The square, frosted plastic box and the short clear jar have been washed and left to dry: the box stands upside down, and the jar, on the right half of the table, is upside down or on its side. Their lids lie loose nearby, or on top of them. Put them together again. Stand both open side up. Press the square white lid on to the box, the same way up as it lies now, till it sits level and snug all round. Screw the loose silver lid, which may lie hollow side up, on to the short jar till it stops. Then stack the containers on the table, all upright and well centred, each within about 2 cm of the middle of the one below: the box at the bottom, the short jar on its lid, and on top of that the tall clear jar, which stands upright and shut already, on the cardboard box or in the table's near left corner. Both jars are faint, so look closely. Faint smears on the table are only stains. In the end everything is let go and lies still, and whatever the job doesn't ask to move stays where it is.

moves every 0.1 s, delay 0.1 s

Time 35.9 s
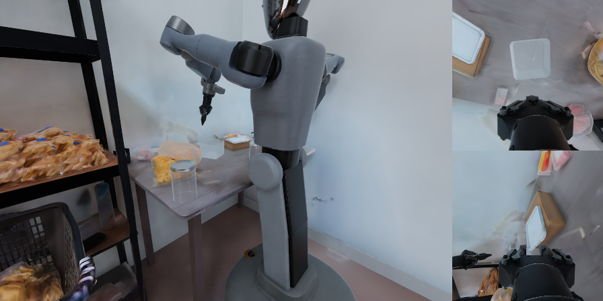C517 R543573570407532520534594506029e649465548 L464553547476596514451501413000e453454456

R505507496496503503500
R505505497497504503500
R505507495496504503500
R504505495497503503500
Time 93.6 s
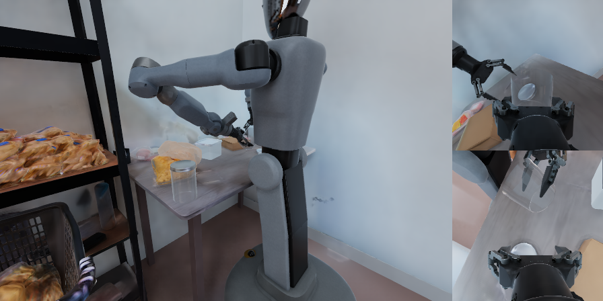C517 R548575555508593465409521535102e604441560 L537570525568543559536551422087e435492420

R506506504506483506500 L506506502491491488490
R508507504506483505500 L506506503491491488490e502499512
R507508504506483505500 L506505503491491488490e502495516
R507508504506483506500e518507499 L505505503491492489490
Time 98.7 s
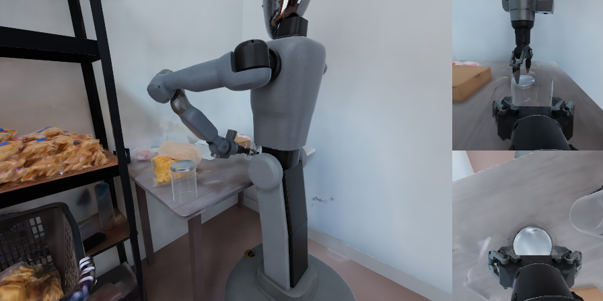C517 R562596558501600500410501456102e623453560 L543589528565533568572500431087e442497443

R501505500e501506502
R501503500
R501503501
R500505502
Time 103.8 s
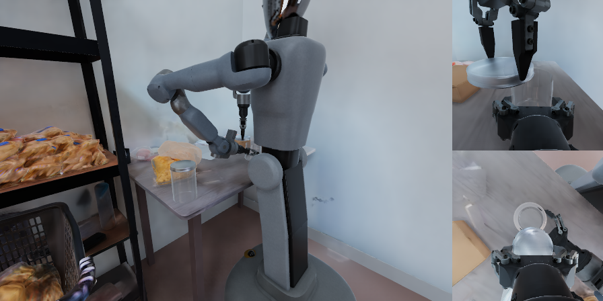C517 R524569527500600501492501400093e572417539 L543589528565533568572500431087e442497443

hold
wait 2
R514502500
R527503501
R528502500
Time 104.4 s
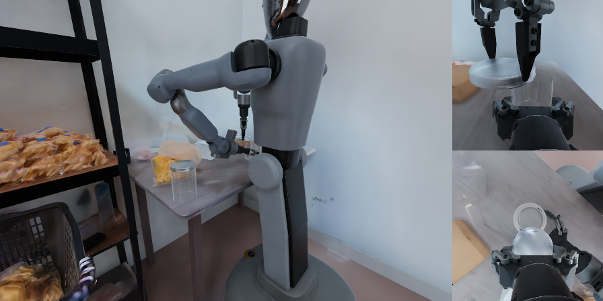C517 R526569527500600501493501400093e573417539 L543589528565533568572500431087e442497443

R522501499
R520502500
R520502500e506495496
R516501500e502494493
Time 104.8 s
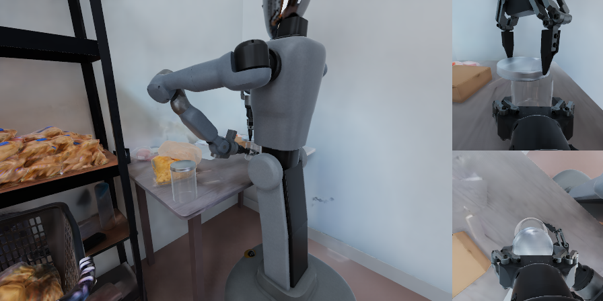C517 R536570527500600501492501400093e580417540 L543589528565533568572500431087e442497443

R513500501
R509501500
R505503499
R503504500
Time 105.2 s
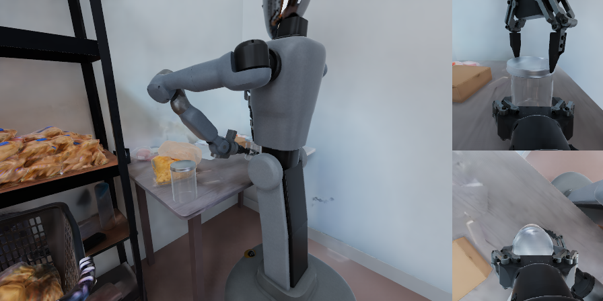C517 R539571527500600501493501400093e580415539 L543589528565533568572500431087e442497443

R503505500
R503505500e493501500
R503506500e492501500
R503506500
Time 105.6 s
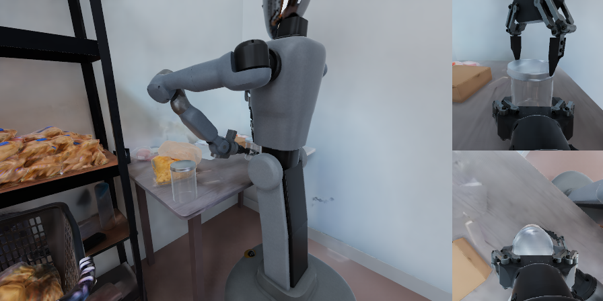C517 R540572527500600501492501400093e579416540 L543589528565533568572500431087e442497443

R503504499
R502501500
hold
hold
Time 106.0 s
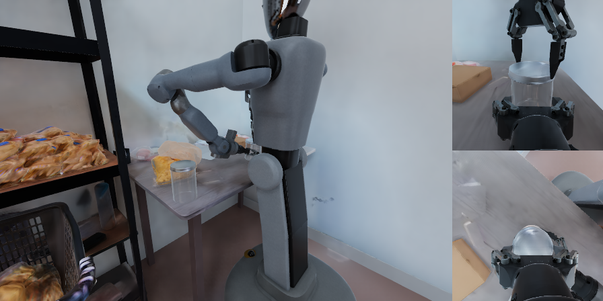C517 R540574527500600501492501400093e578417540 L543589528565533568572500431087e442497443

hold
R501502501
R501504500
R501505500
R500505501
R500505501
R499505502
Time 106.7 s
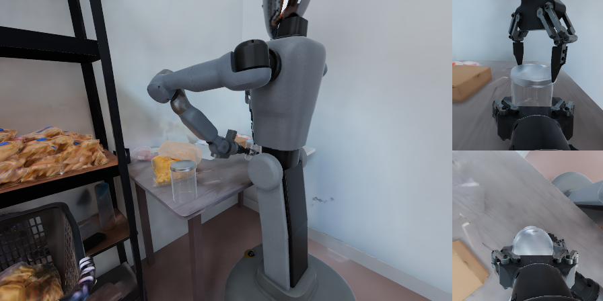C517 R541575526500600501493501400093e576418541 L543589528565533568572500431087e442497443

R500505503
R500505503
R500505503
R500505502
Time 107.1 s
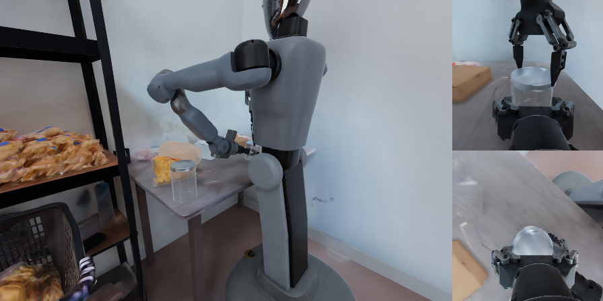C517 R541577526500600500493500400093e575419542 L543589528565533568572500431087e442497443

R500505503
R500505503e500507507
R500500500
R500500500
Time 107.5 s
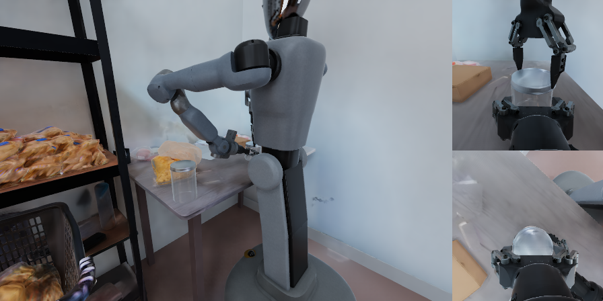C517 R540579526500600501493501400093e574421543 L543589528565533568572500431087e442497443

hold
hold
hold
R500500501500517500490
R500501501500534500490
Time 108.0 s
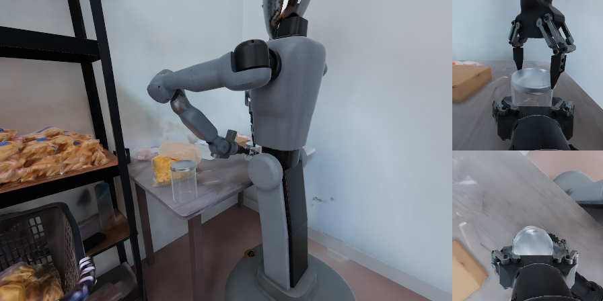C517 R540578526500600501488501401093e575421544 L543589528565533568572500431087e442497443

R500502501500539500490
R500502501500539500490e512510512
R500501501502538500490e513511513
R500500501505537500490
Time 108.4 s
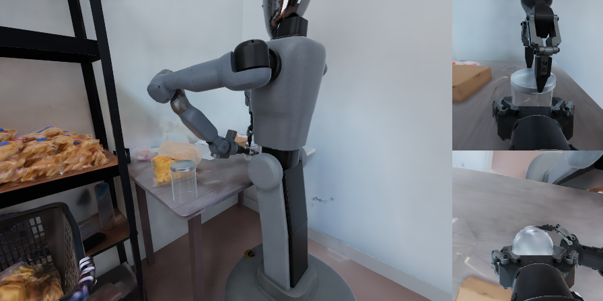C517 R540579526501600501437501423093e578423546 L543589528565533568572500431087e442497443

R500499501504537500490
R501500501501539501490
R501502501500539502490e524521521
R500503501500539502490e526526523
